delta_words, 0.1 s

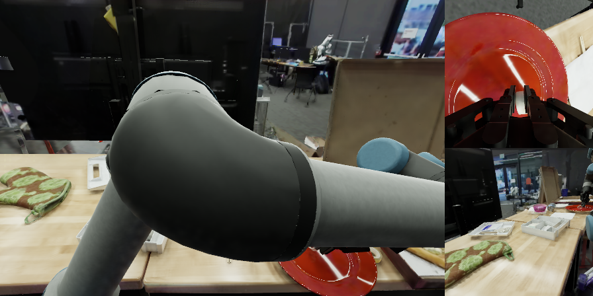R 269 467 366, -52 85 5, -78 -50 37, 12. Camera 518, 1 47 88, 100 -3 0

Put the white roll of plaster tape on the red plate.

R right 0 tipaway 0 close 7
